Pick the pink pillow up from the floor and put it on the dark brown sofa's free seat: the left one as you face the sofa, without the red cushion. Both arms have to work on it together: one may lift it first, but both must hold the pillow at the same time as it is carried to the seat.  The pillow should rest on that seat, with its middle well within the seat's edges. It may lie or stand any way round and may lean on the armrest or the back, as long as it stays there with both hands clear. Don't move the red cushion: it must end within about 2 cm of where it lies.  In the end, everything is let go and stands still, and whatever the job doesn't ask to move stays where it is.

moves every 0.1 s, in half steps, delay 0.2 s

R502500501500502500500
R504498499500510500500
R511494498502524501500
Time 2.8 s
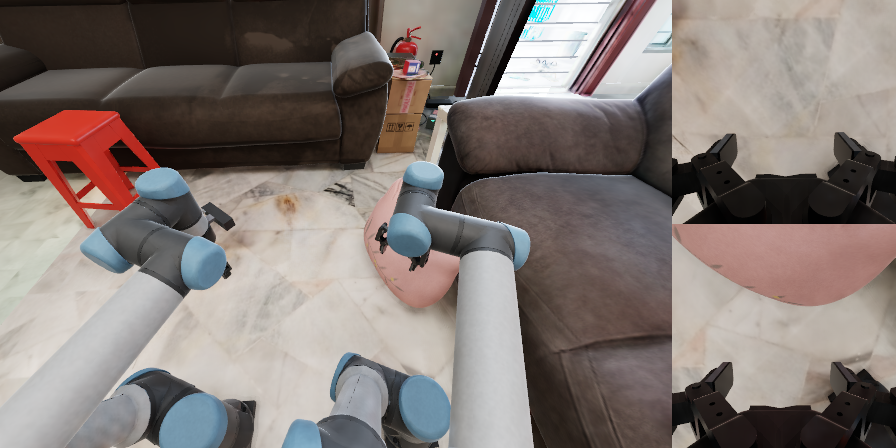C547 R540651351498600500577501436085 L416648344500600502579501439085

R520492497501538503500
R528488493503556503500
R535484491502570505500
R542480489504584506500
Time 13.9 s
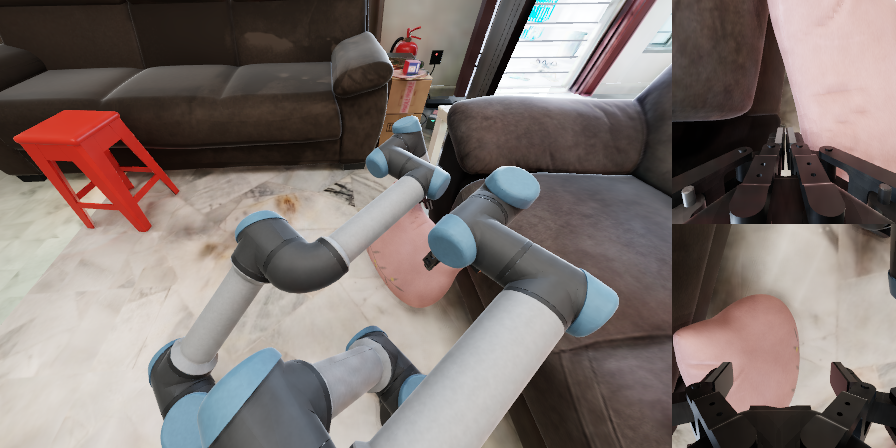C547 R565639342495598518410503456085 L578653409541589482409537480003

L505518498
L505518498
L504518499
L504516499
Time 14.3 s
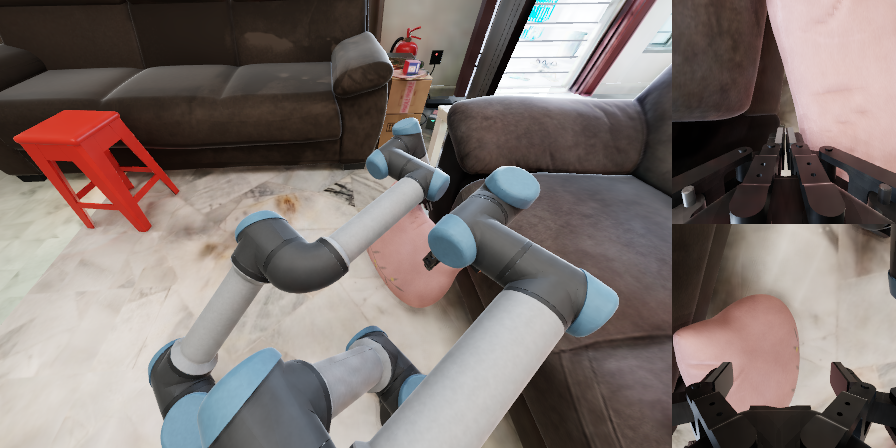C547 R565639342495598518410503456085 L578654409541589482409537480003

L504514499
L504514499
L503514497
L503514497
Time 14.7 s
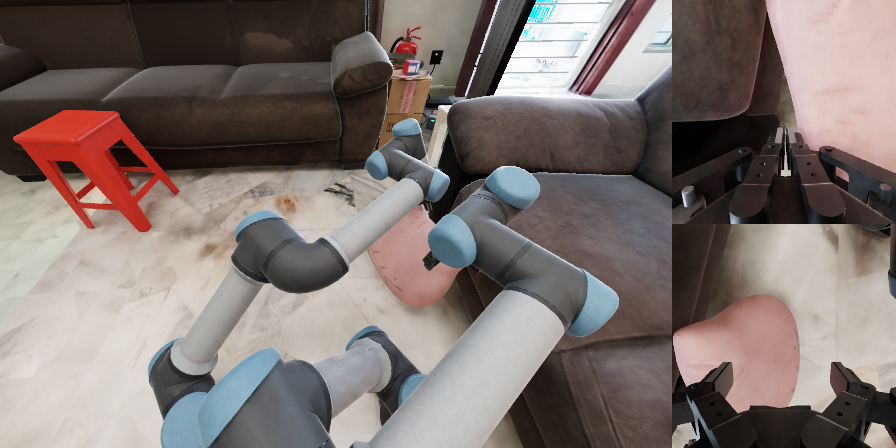C547 R565639342495598518410503456085 L578655409541589482409537480003

L503512499
L501510498
L500508500
L500506500
L500506500
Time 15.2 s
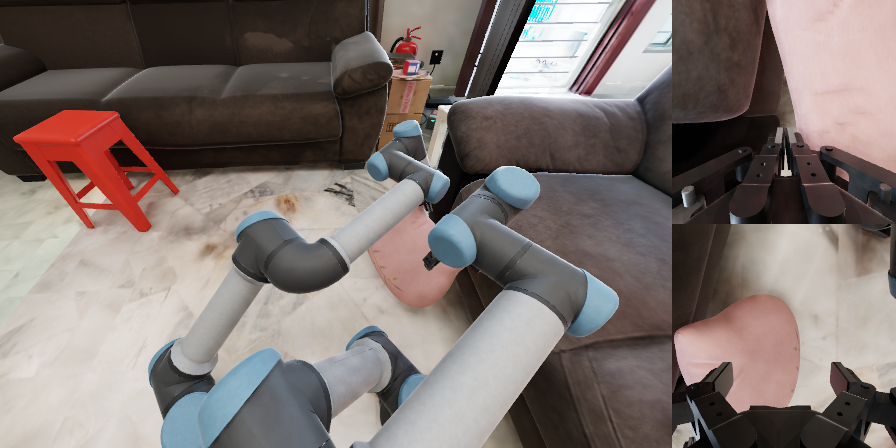C547 R565639342495598518410503456085 L579656409541589482409537480003

L500506500
L500510500
L498514499
L488510498501500503497
L476506496501498504514
L464500494500498506500
L455496495499498508500
L449494495499496510500
L444494495496496511494
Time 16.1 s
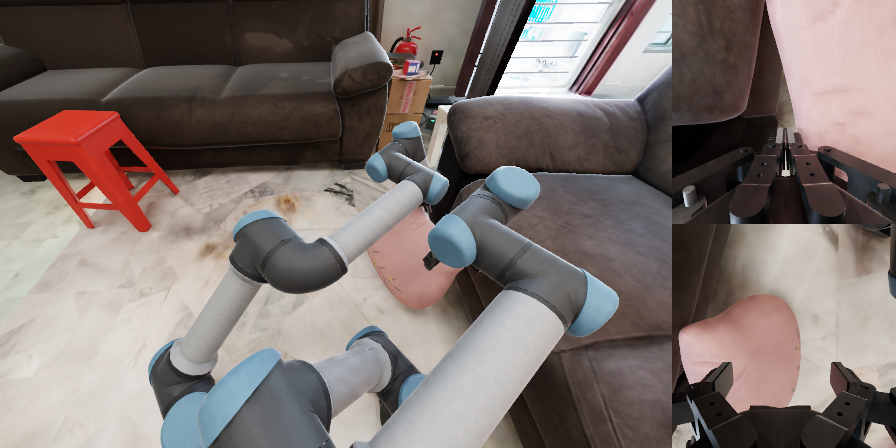C547 R565639342495598518410503456085 L576656408540590482409537480013

L452498498497496509487
L453492496497496508487
L453486494497496508487
L451486493497496508495
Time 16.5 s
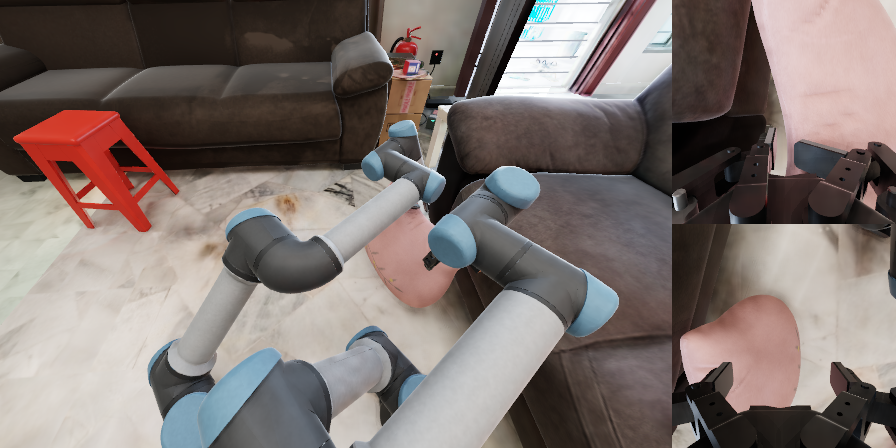C547 R565639342495598518410503456085 L571655407537591481408533478006

L448486492499496510500
L446486491499496510500
L445486493499496510500
L451490493497496508496
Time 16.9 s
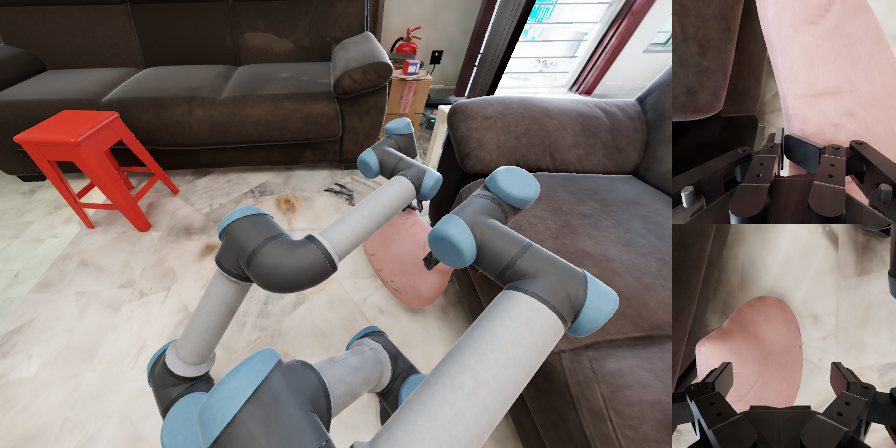C547 R565639342495598518410503456085 L566654405535592481407530477004

L452490491497496508514
L453492490497496508500
L449492488497496508500
L448492486499496508500
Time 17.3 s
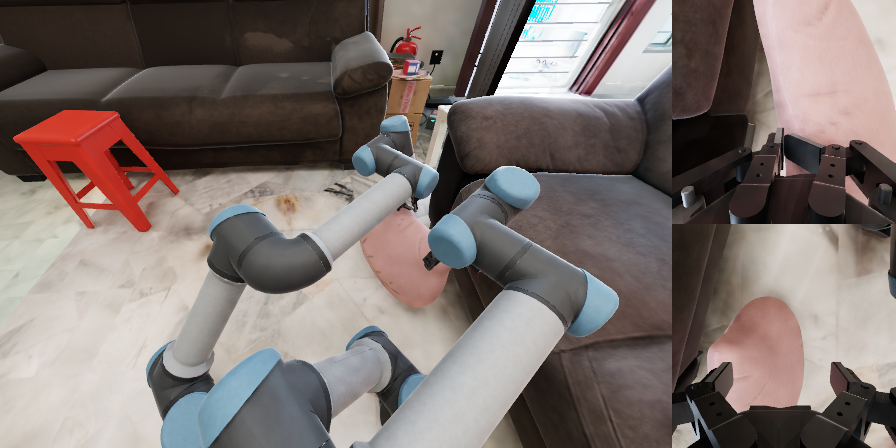C547 R565639342495598518410503456085 L562652404533592481407528476003

L448492486499496508494
L452490485499496508486
L456488486497498508486
L460488488498498506486
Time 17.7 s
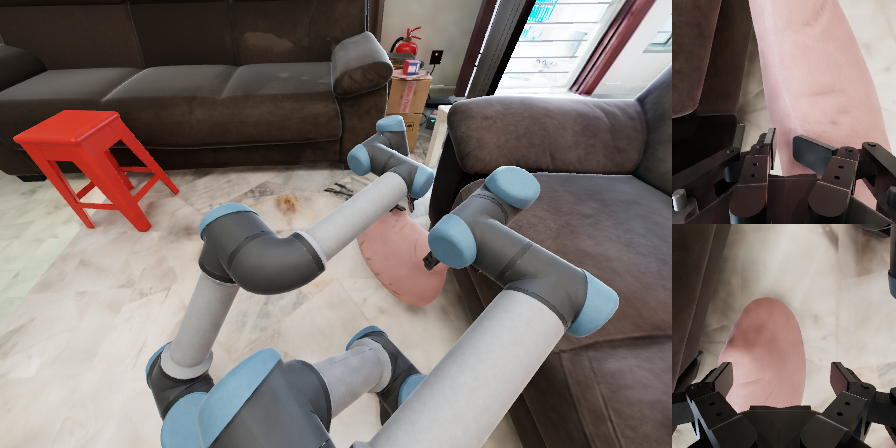C547 R565639342495598518410503456085 L556652402530593480406524475014

L462490488498498506494
L466492488498498506500
L468490489
L472490490
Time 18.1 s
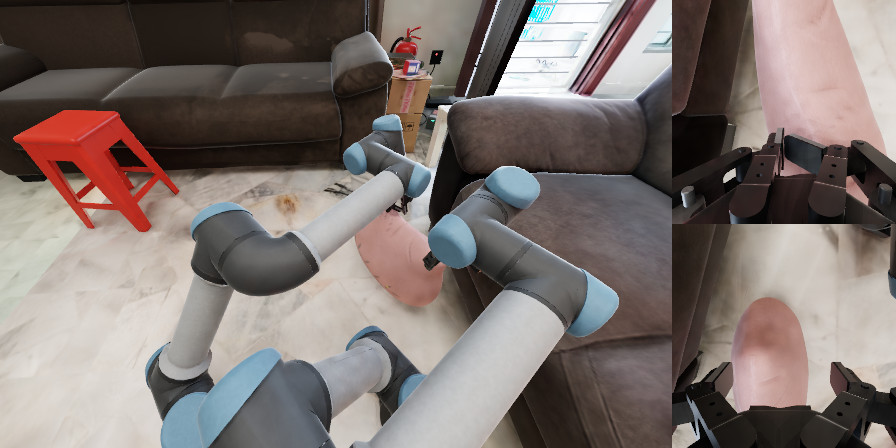C547 R565639342495598518410503456085 L552652401528594479406522474004

L474490491501498504497
L476490491501498504514
L477490492
L479490493
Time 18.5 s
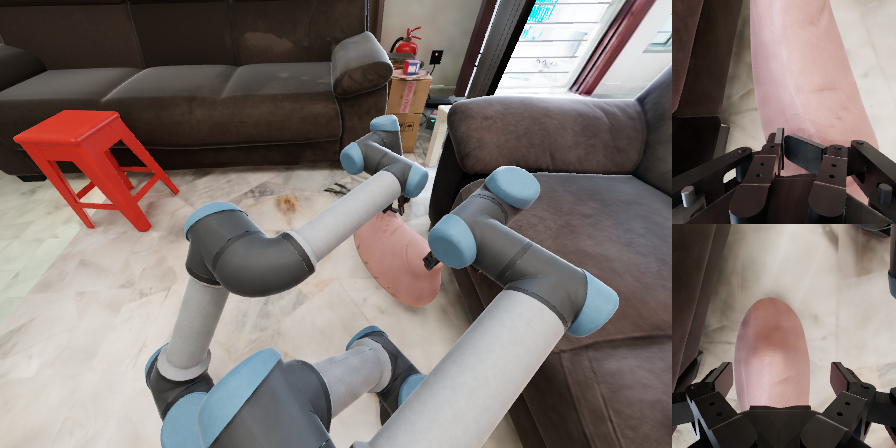C547 R565639342495598518410503456085 L550651399526594479406520473004

L481490493
L482490496499498502493
L484492497499498502486
L486492497499498502486
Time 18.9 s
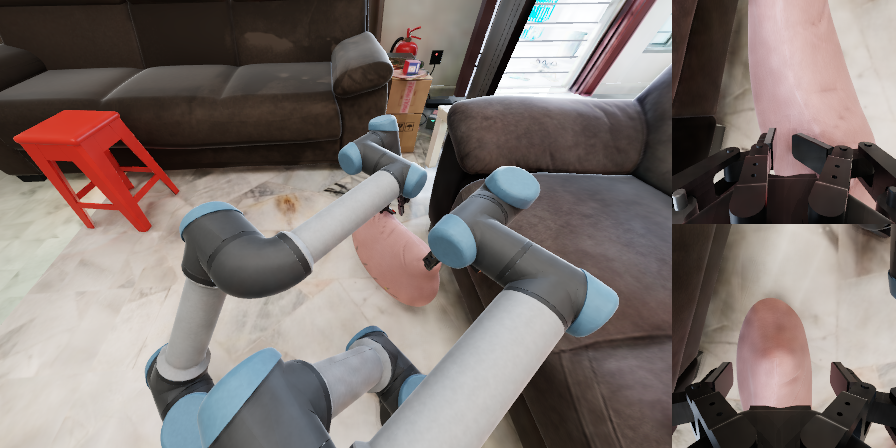C547 R565639342495598518410503456085 L548651398525594479406519473017

L486492497499498502486
L486492497502498501495
L486492497
L486492497
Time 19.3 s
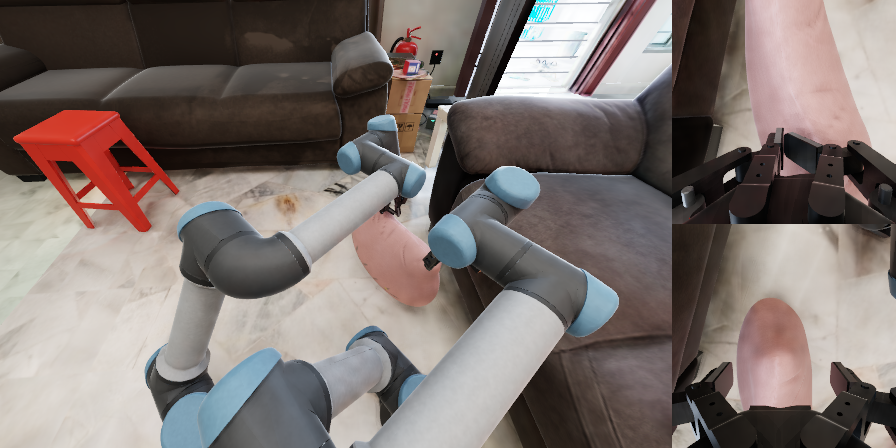C547 R565639342495598518410503456085 L547651398525595479406518473004

L488490498500498500500
L488490498
L488490498
L488490498499498502496
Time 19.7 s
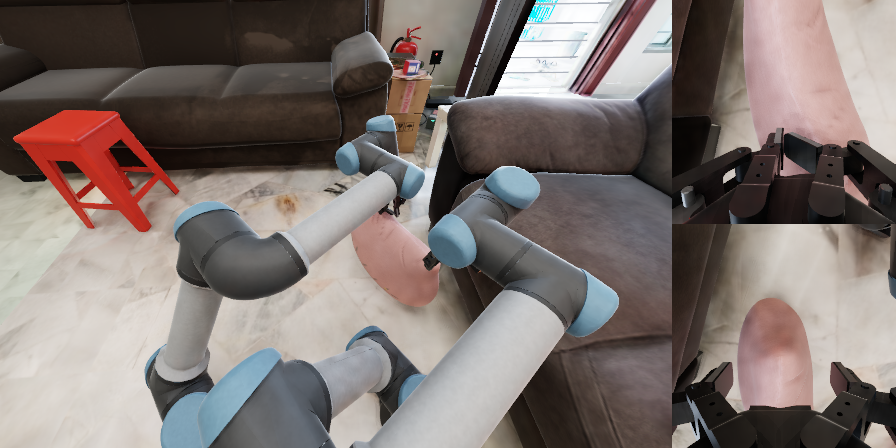C547 R565639342495598518410503456085 L546651397525595479406518472004

L489490496499498502514
L489490496
L491490497
L492490499
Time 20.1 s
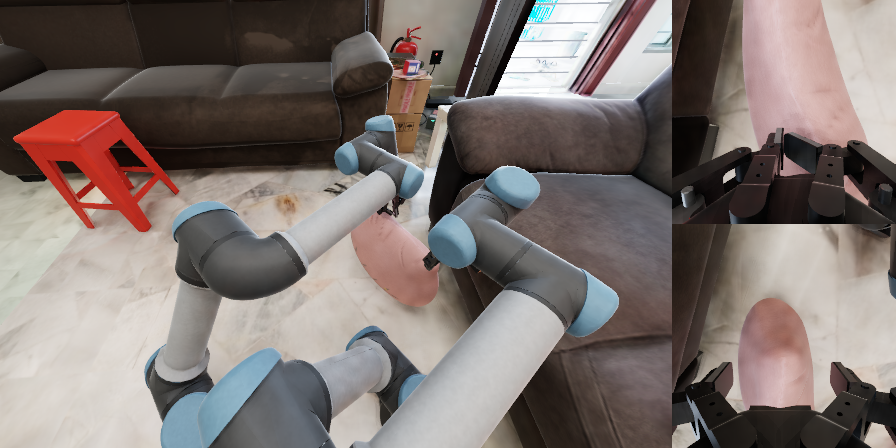C547 R565639342495598518410503456085 L545651397524595479406518472004

L494492500502500501494
L496492501502500501486
L496494501502500501486
L497494501500500500486
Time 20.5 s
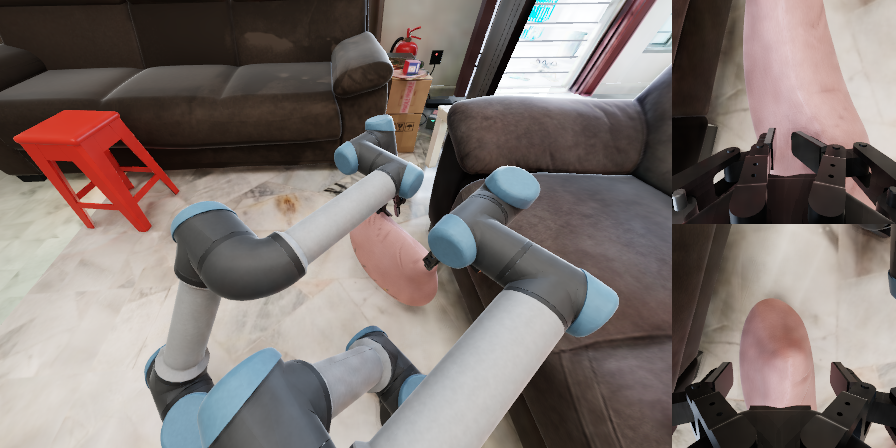C547 R565639342495598518410503456085 L544650397524595479406517472014

L498496499500500500494
hold
hold
hold
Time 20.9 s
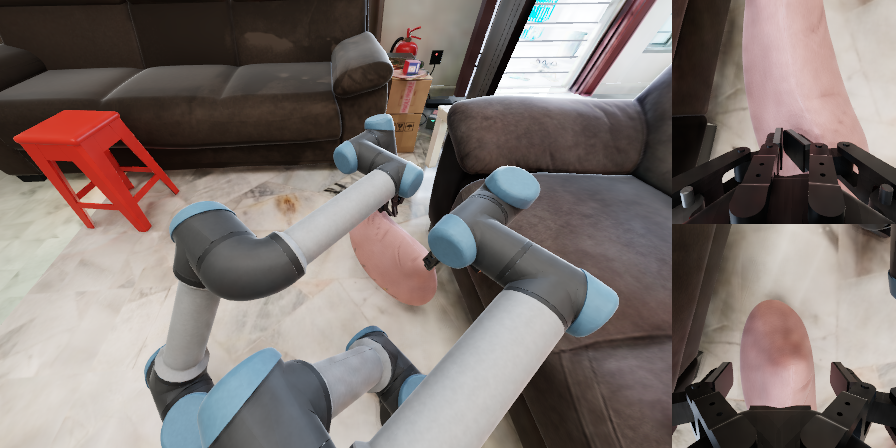C547 R565639342495598518410503456085 L544650397523595479406517472005

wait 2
R496510505499498497500
R492522510
R487532512500498494500
R485540514500498494500
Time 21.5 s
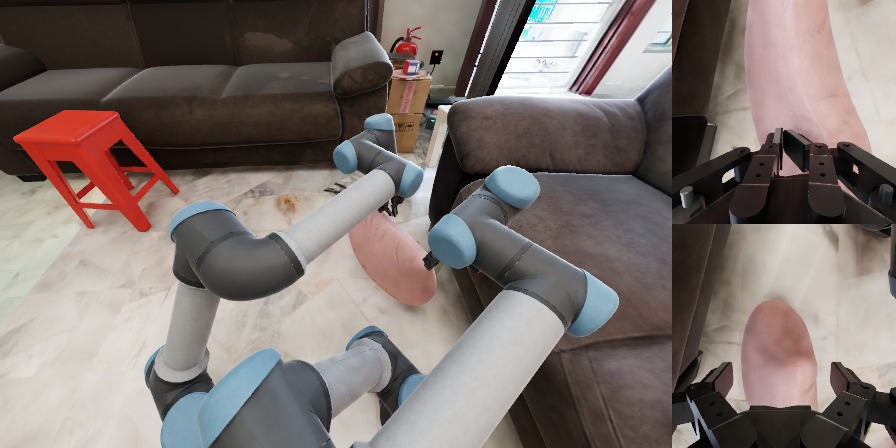C547 R565639343495598518410504456085 L544650397524595479406517472005

R484544515500498494500
R484544515502498494500
R485542514502498494500
R486532510
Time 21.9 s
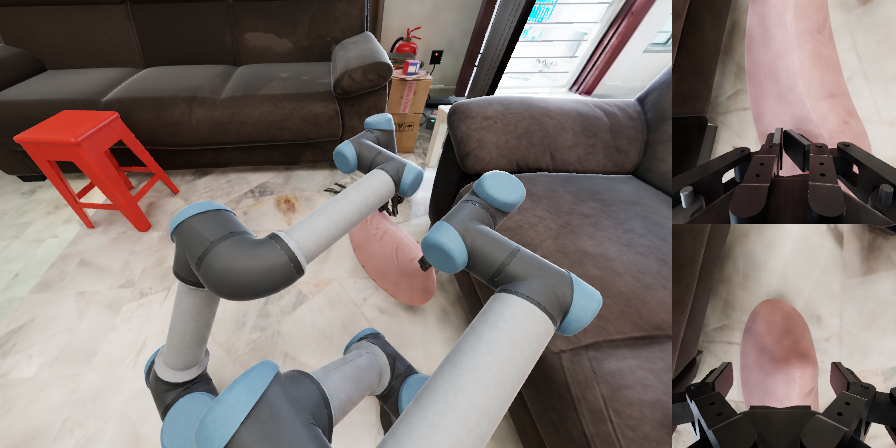C547 R563644345498598519411507455085 L544650397524595479406517472005

R488530509
R494530506
R495530507
R496530505
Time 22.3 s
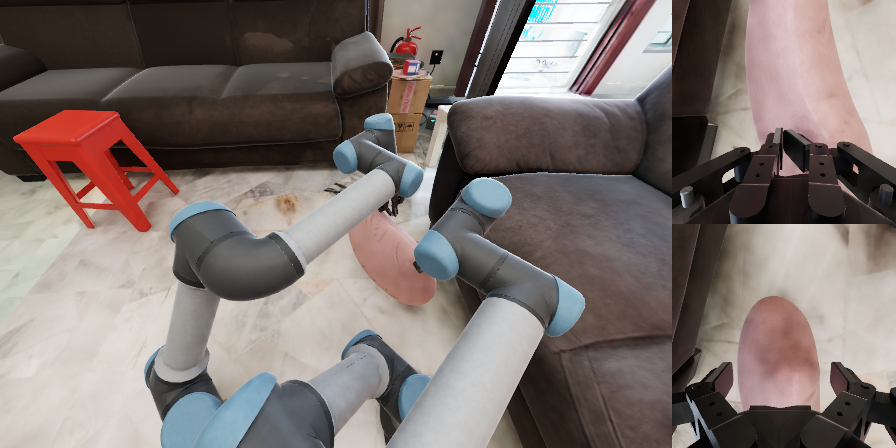C547 R562647346499598519411508455085 L544650397524595479406517472005

R496528505
R496528505
R499526504
R499524504
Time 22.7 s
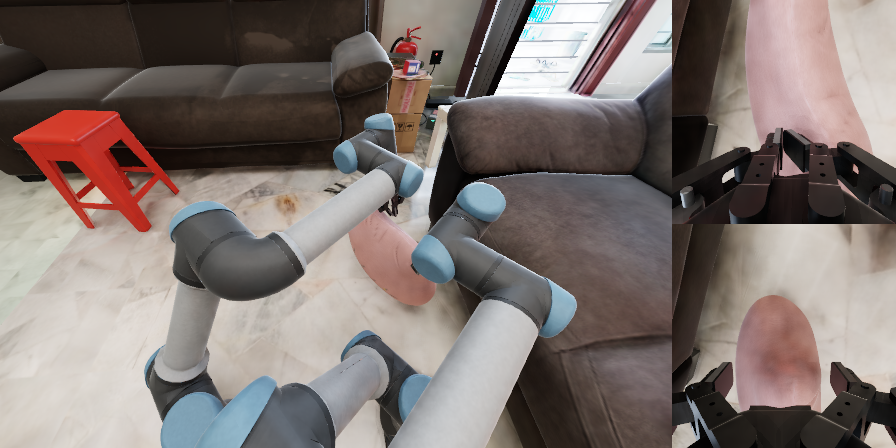C547 R562650346500598520411509455085 L544650397524595479406517472005

R499522504
R499520504
R497518503
R497518501
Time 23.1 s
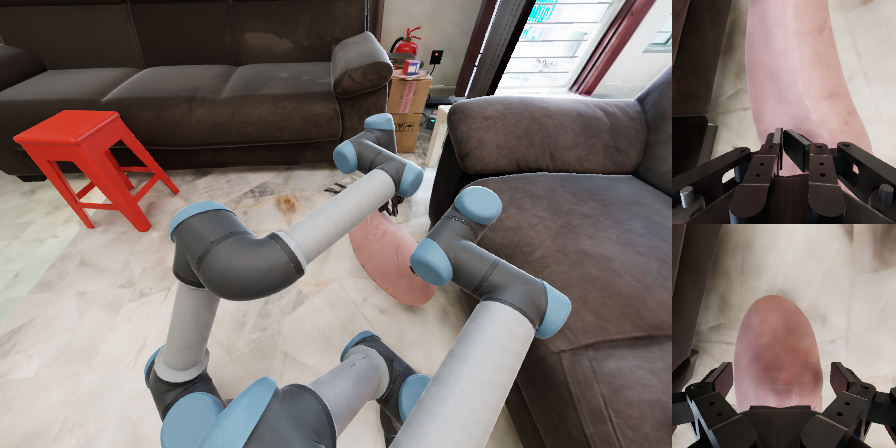C547 R562652347500598520411509455085 L544650397524595479406517472005

R497516501
R497516501
R499514502
R499514502
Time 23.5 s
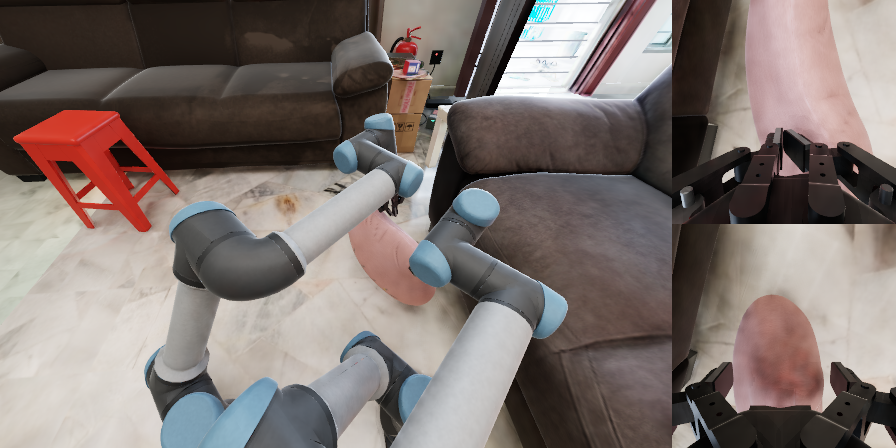C547 R562654347500598520411509455085 L544650397524595479406517472005

R499514502
R497514501498498499500
R497514501
R497512501
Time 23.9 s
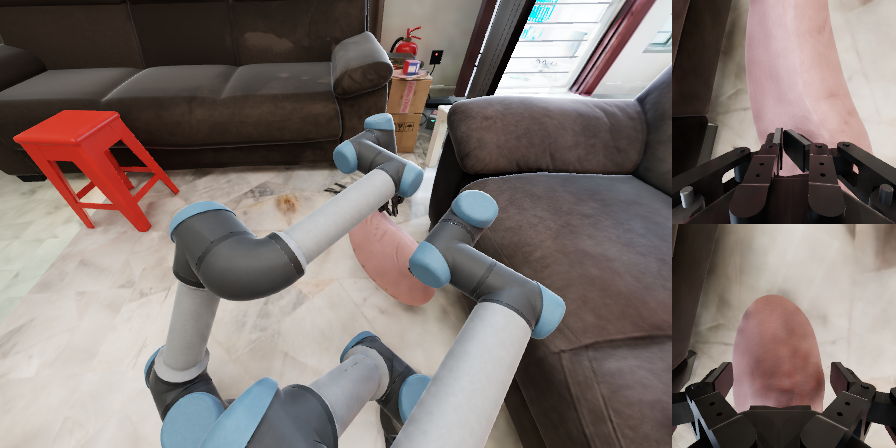C547 R562655348500598520411509454085 L544650397524595479406517472005

R497512501
R499512502
R499512502
R500512500
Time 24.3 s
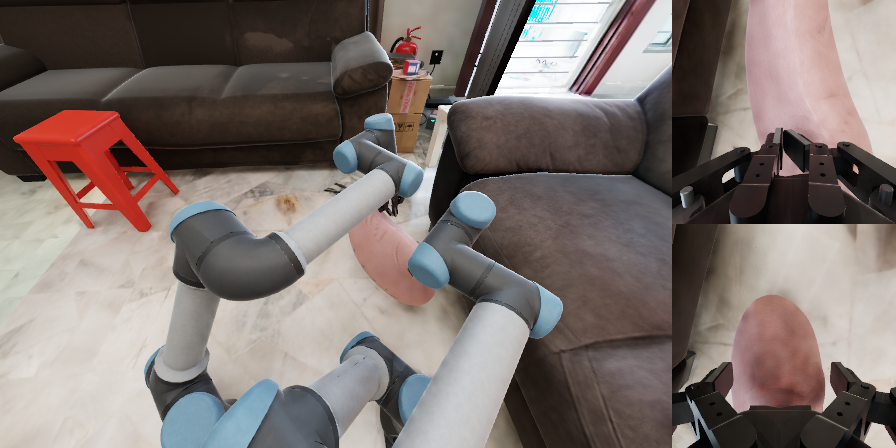C547 R562656348500598519412509454085 L544650397524595479406517472005

R498510499500500500460
R498508499500500500460
R498506499500500500460
R498506499
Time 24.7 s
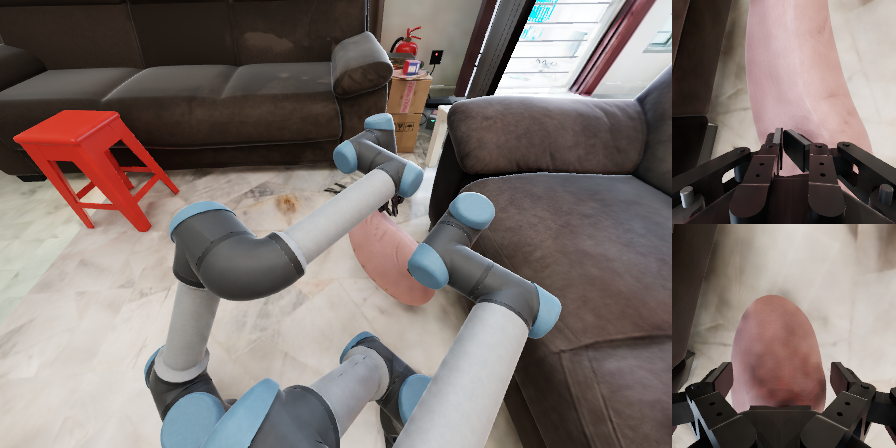C547 R562657348500598519412509454085 L544650397524595479406517472005

R498504499499500502460
R498504499499500502460
R498504499499500502460
R498504499499500502460
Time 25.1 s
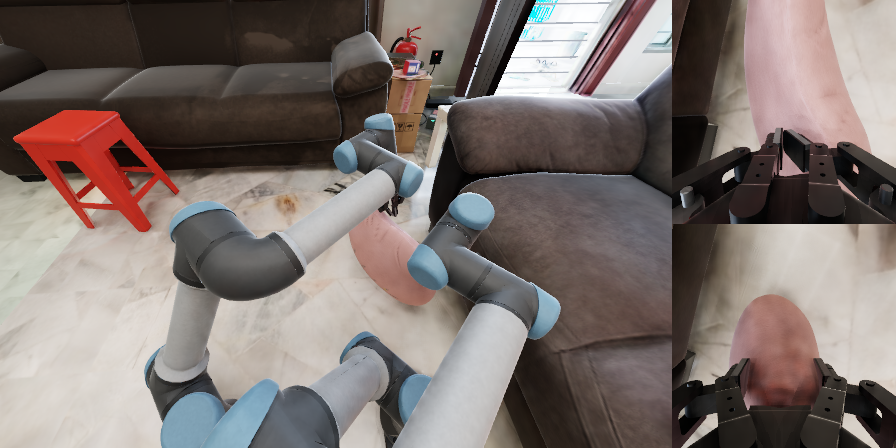C547 R562657348500598519412509454054 L544650397524595479406517472005

R498504499499500502460
R498504499
R498504499
R498504499
R498504499
R498504499
R498504499
R498504499
R498504499
R498504499
R498504499
R498504499
R498504499
R498504499 L485472512505498504540
R498504499 L471444522509496510540
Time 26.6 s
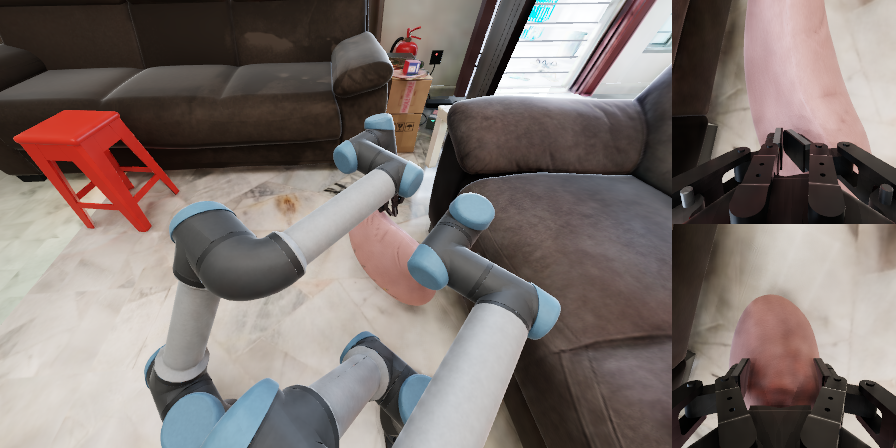C547 R562657348500598519412509454054 L544650397524595479406517472005

R498504499 L464440530512496513540
R498504499 L464444536512494513540
R498504499 L466454537512496513540
R498504499 L470464538512494513540
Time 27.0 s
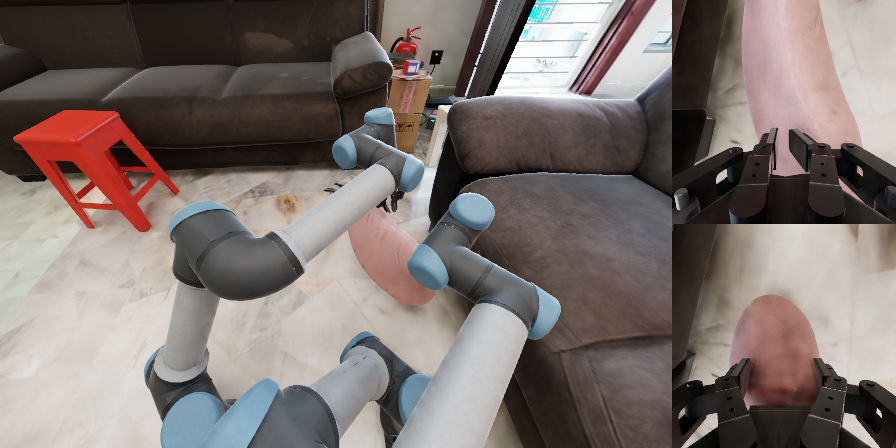C547 R562657348500598519412509454054 L541645399520596483405515471030

R498504499 L471470539512496513540
R498504499 L475474536513496511540
R497504501 L474478537512496513534
R497504501 L474482537512496513522
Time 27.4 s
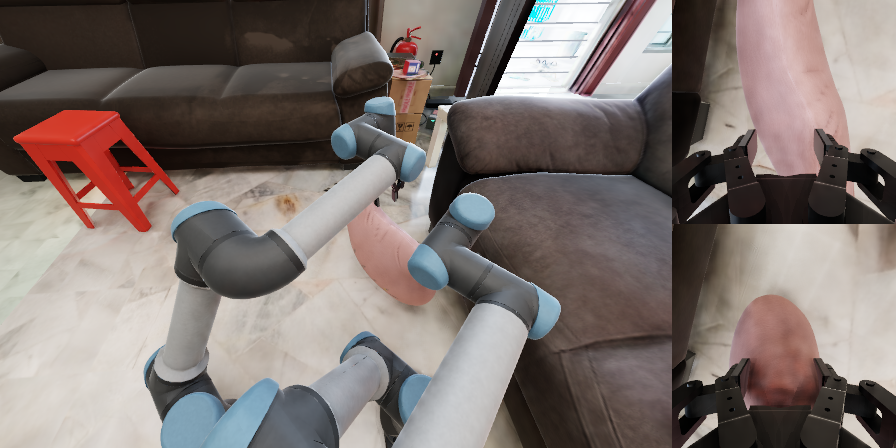C547 R562657348500598519412509454054 L537641404515598488405511470063

R498504499 L473484539512494513507
R498504499 L473486541512494513500
R498504499 L474486542512494513500
R496504499 L478488537511496510500
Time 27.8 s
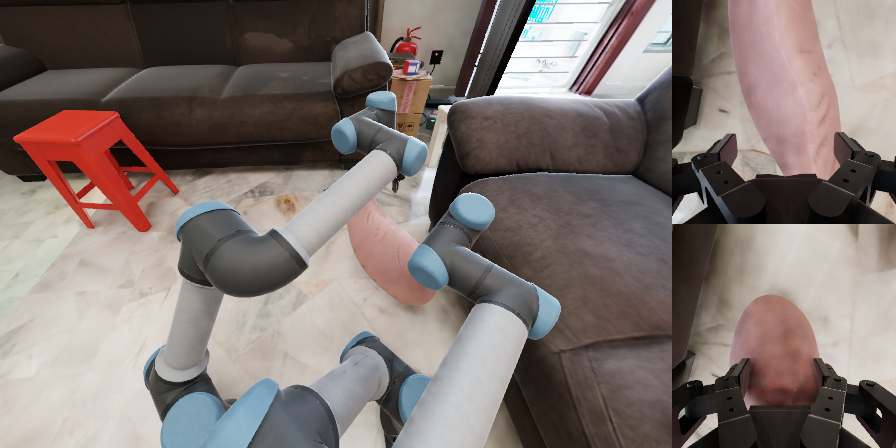C547 R562657348500598519412509454054 L534639408510599493405507469085

R496504501 L478488537511496510500
R496504501 L478490537511496510500
R497504501 L478492537511496510500
R498504499 L478492537511496512500
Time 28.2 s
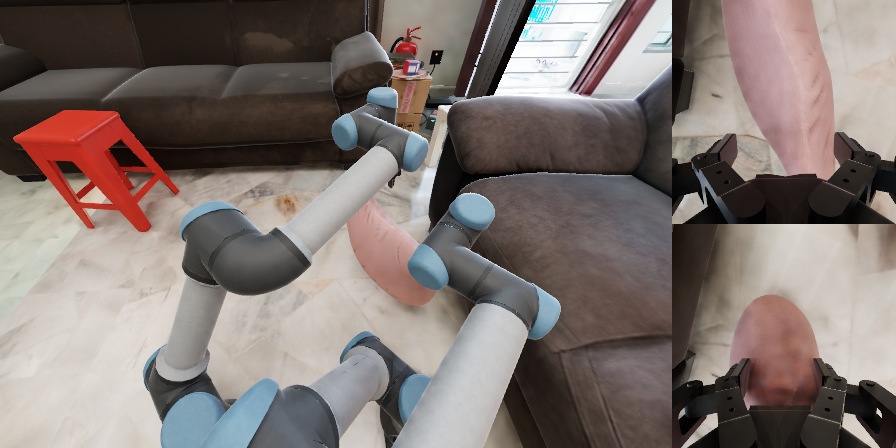C547 R562657348500598519412509454054 L531638413505600498406504467085

R498504499 L479494535511496510500
R498504499 L480494533511496510500
R498504499 L484494526508496507500
R498504499 L485496524508496507500
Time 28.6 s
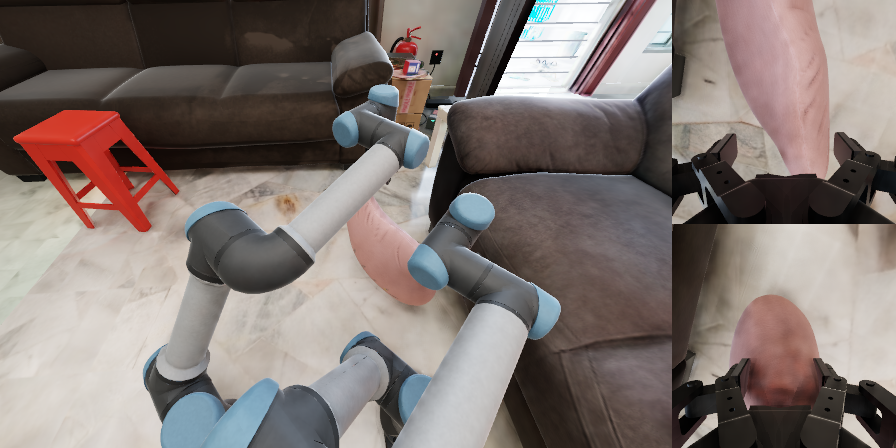C547 R562657348500598519412509454054 L528637417500600503406501466085

R496504501 L488498521506496506500
R496504501 L488498521506496506500
R496504501 L489500519506498506500
R498504499 L491500518506498506500
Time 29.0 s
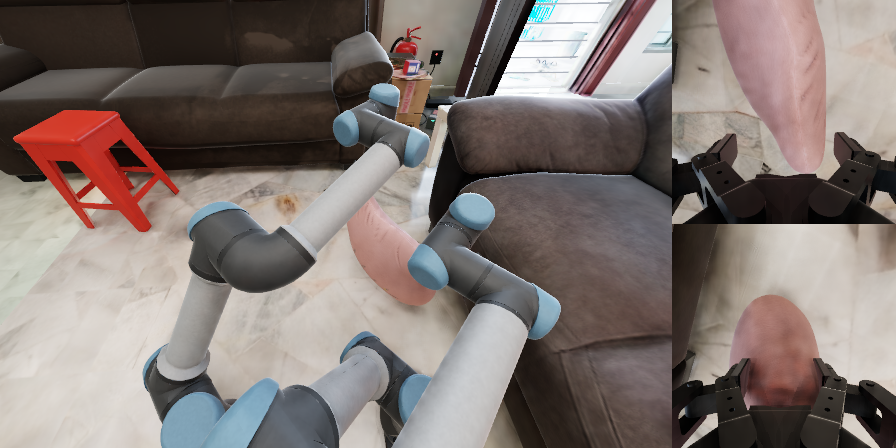C547 R562657348500598519412509454054 L526637420497600505407499464085

R498504499 L491500518505498504500
R498504499 L492500516505498504500
R498504499 L493500514505498504500
R498504499 L493500513
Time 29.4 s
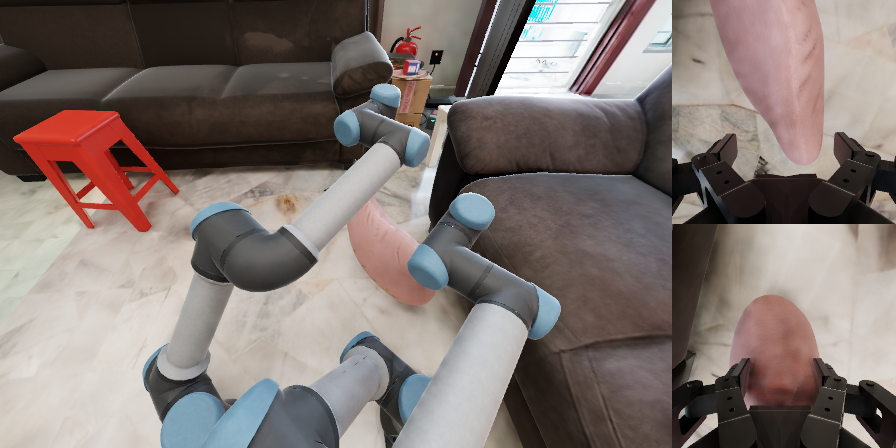C547 R562657348500598519412509454054 L525637422495600507407498463085

R498504499 L494500511
R496504499 L494498511503498503500
R496504501 L497498509
R496504501 L497498509
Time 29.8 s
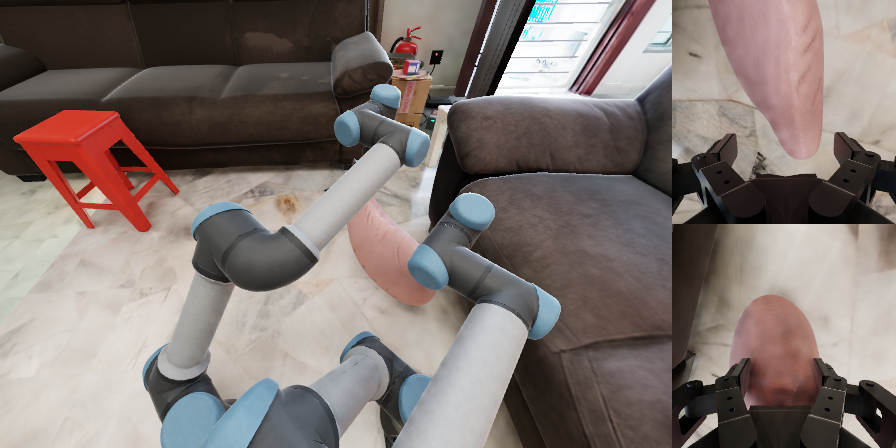C547 R562657348500598519412509454054 L524638423493599509407497463085

R497504501 L497498509503498503500
R498504499 L497498509
R498504499 L497500509
R498504499 L497500508
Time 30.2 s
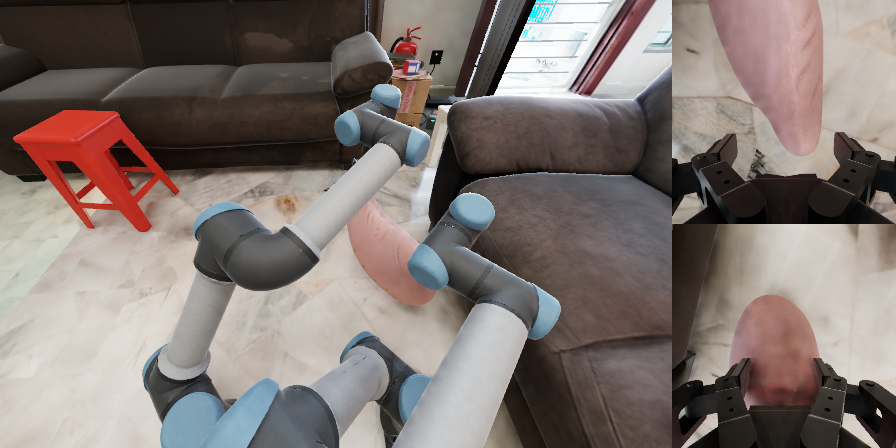C547 R562657348500598519412509454054 L524638424492599510408496462085

R498504499 L497500508504500501500
R498504499 L495498507
R496504499 L495498507
R496504501 L495498507504500501500
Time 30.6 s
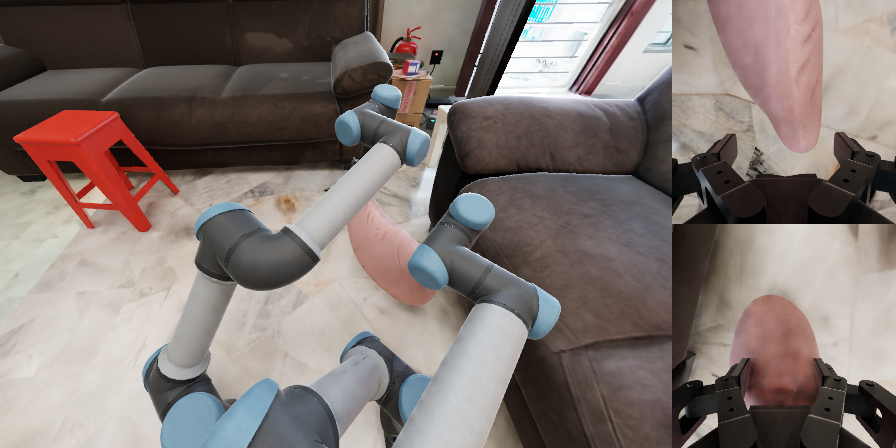C547 R562657348500598519412509454054 L523638425491599510408495462085

R496504501 L496496505
R497504501 L499494504
R498504499 L499494502
R498504499 L500494500
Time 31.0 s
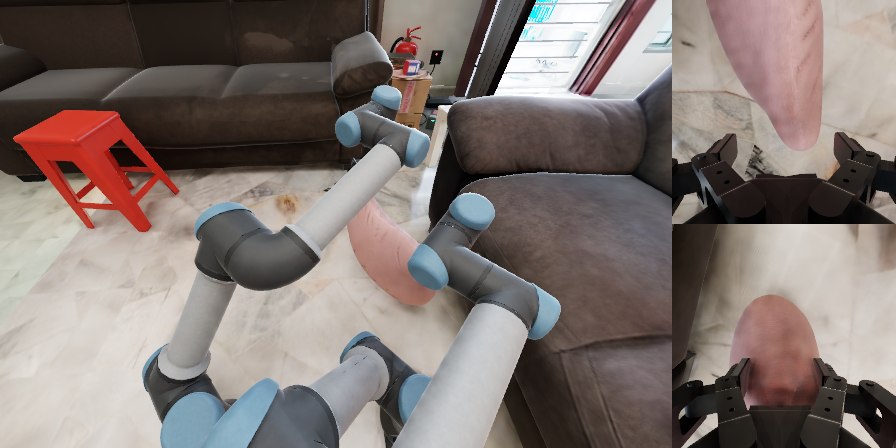C547 R562657348500598519412509454054 L523639426490599511408495462085

R498504499 L500494500
R498504499 L500494500
R498504499 L500494500
R498504499
R496504501
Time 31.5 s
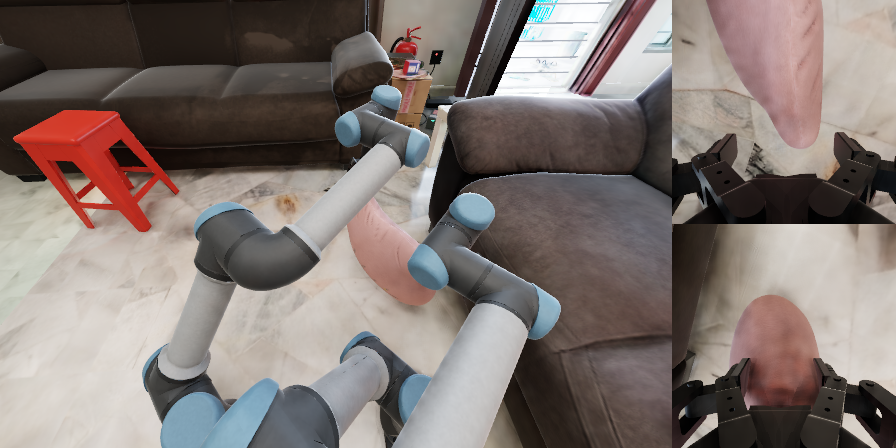C547 R562657348500598519412509454054 L523638426490599512408495462085

R496504501
R496504501
R498504499
R498504499
R498504499
R498504499
R498504499
R498504499 L496514499
R496504499 L492524499498498499500
R496504501 L489534500499496497500
R496504501 L485538499
R497504501 L485540501
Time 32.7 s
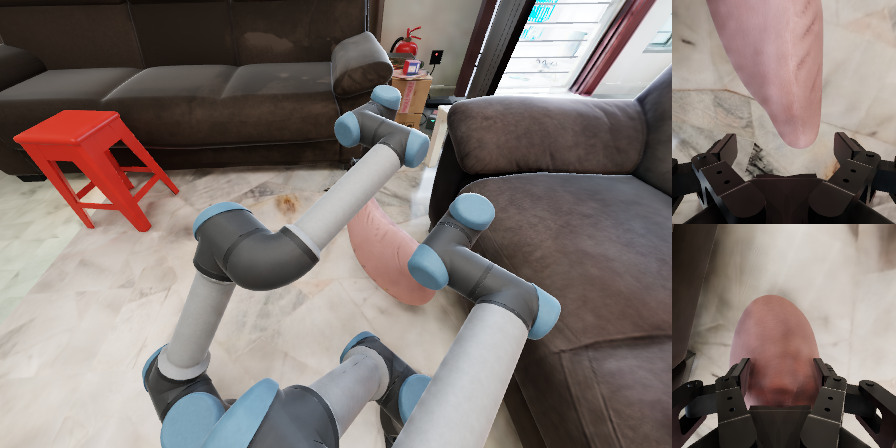C547 R562657348500598519412509454054 L522639426490599512408495462085

R498504499 L485538499501496496500
R498504499 L487532500
R498504499 L489530500
R498504499 L491528501
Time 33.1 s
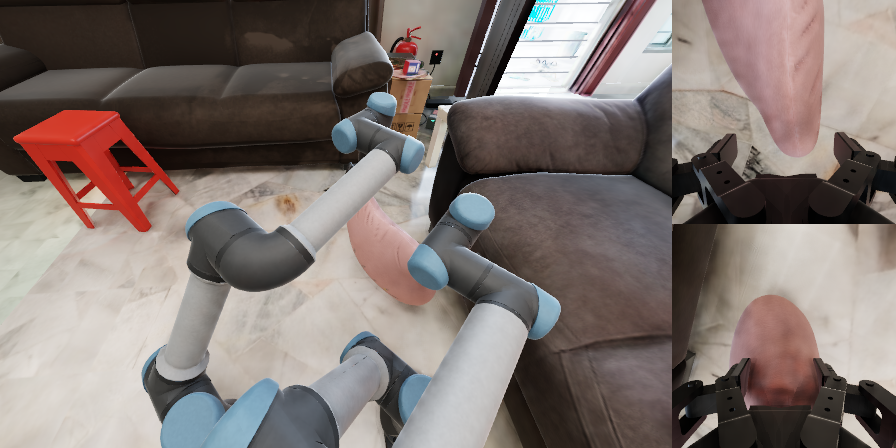C547 R562657348500598519412509454054 L521644426491599512408497460085

R498504499 L493526502
R496504501 L495524502
R496504501 L495522502
R496504501 L497520503
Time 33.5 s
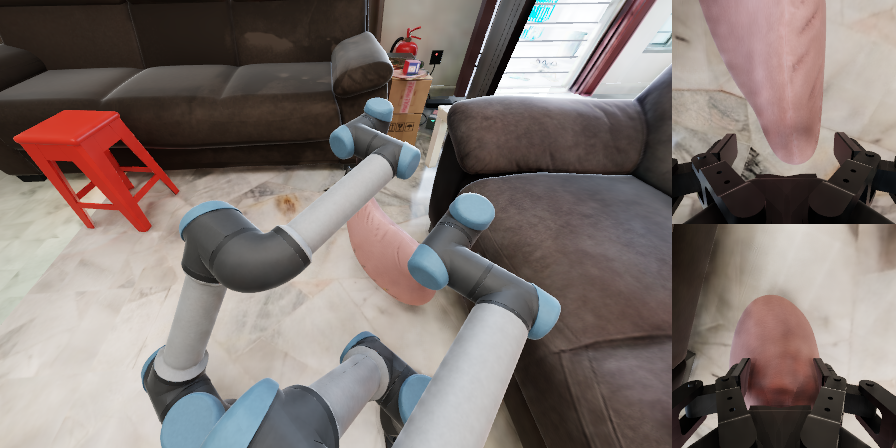C547 R562657348500598519412509454054 L520647426492599512408497460085

R498504499 L497520503
R498504499 L497518503
R498504499 L497516501
R498504499 L496514501
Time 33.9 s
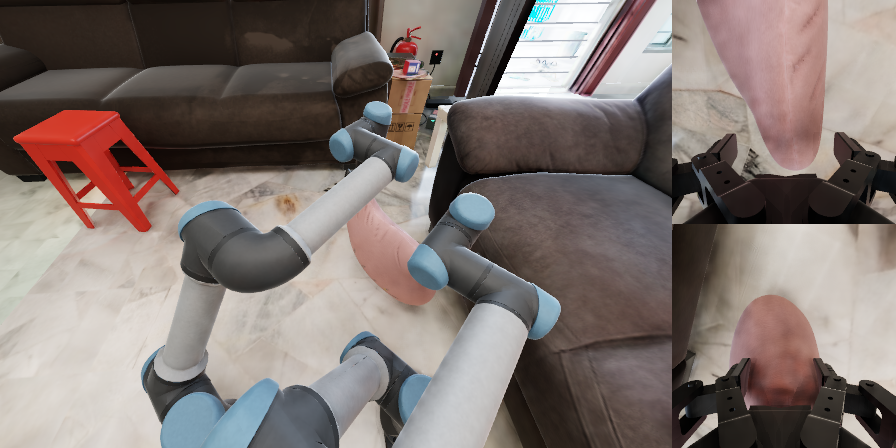C547 R562657348500598519412509454053 L520649427492599512409497460085

R498504499 L496514501
R498504499 L497512501
R497504501 L497512501
R496504501 L497510501
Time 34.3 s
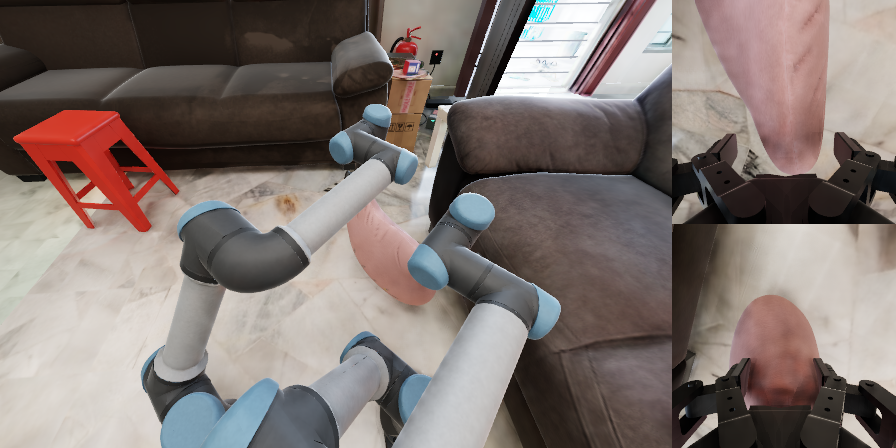C547 R562657348500598519412509454053 L519650427492599512409497460085

R496504501 L497510501
R498504499 L497510501
R498504499 L497510501
R498504499 L497510501
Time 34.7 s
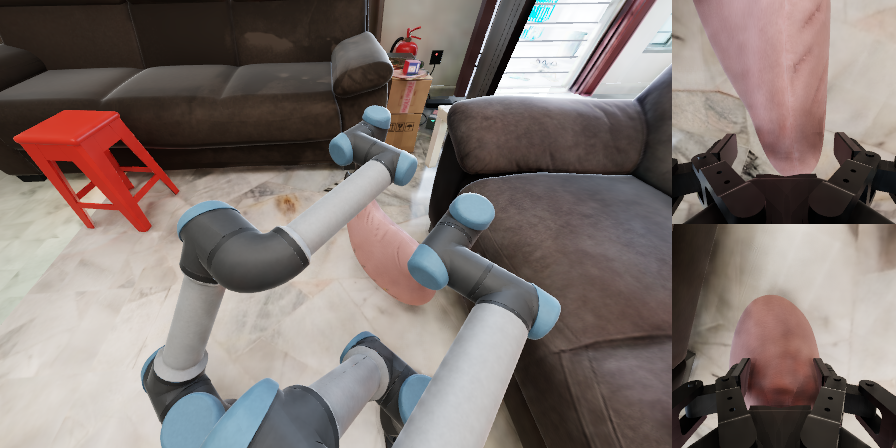C547 R562657348500598519412509454053 L519651427492599512409497460085

R498504499 L497510501
R498504499 L497510501
R496504501 L497510501
R496504501 L497510501
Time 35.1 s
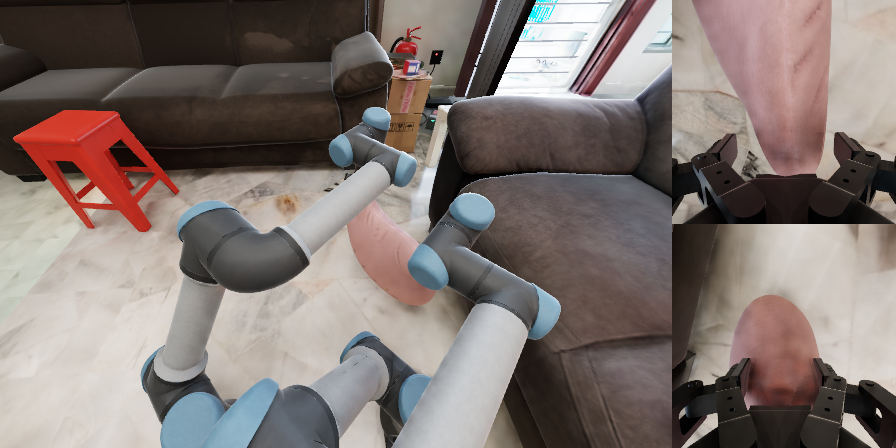C547 R562657348500598519412509454053 L519652427492599512409497460085

R496504501 L497506501498500499460
R498504499 L497504501498500499460
R498504499 L497504501498500499460
R498504499 L497504501
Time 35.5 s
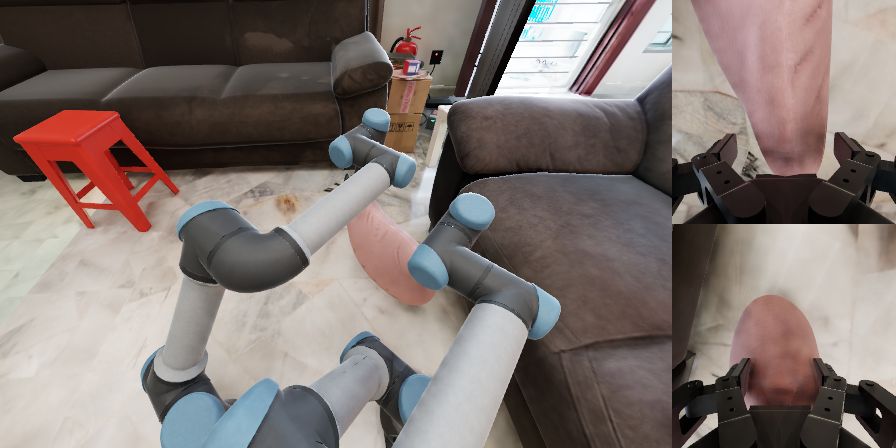C547 R562657348500598519412509454053 L519653427492599512409498460085

R498504499 L497504501500500500460
R498504499 L498504499500500500460
R498504499 L500506500500500500460
R498504499 L500504500500500500460
